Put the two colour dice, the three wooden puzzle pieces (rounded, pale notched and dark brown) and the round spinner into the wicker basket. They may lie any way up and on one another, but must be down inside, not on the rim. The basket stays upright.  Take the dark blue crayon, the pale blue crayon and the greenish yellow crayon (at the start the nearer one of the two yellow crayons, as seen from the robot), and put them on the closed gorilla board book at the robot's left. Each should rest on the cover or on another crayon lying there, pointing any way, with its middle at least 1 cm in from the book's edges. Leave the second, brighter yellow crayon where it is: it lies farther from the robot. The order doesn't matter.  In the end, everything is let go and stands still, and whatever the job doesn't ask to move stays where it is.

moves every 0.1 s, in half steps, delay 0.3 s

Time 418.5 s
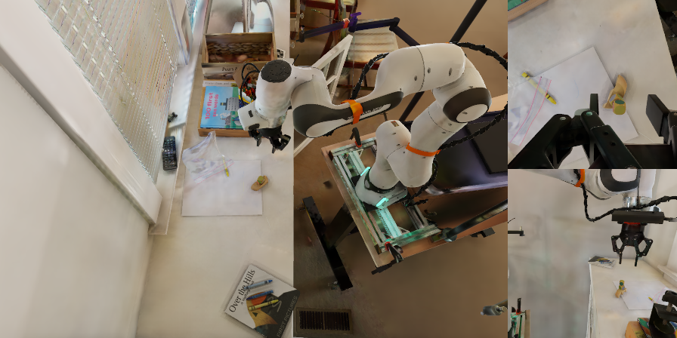C563 R512730385498600501589503455050e633665397

R484534462496512496500
R484532466496512496500
R485530472498510498500
R486528479498510498500
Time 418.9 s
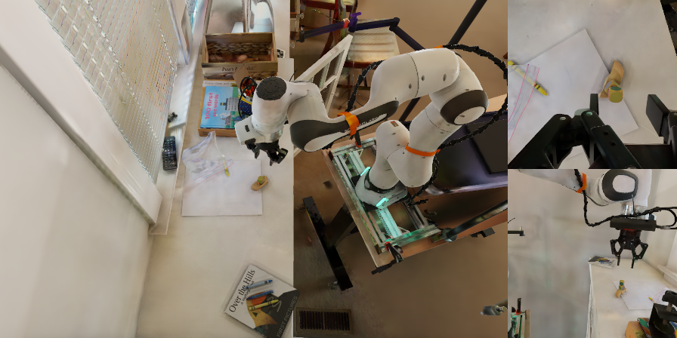C563 R510735377499600501588501453050e630665396

R486526485496510498500
R488524487496508498500
R489524489496508498500
R488524487496508498500
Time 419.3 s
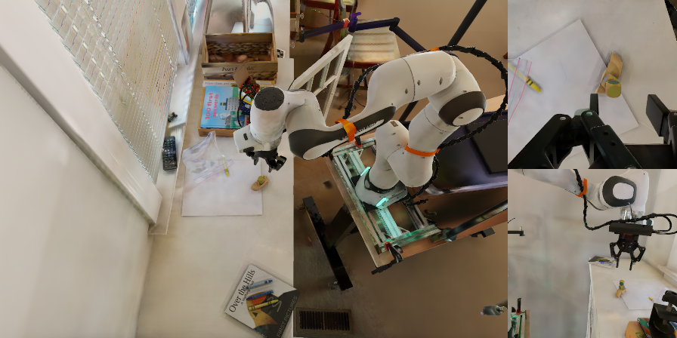C563 R510739374499600501588501452050e629665395

R488522487496508498500
R489516489496508498500
R489510491498508498500
R489506493498510498500
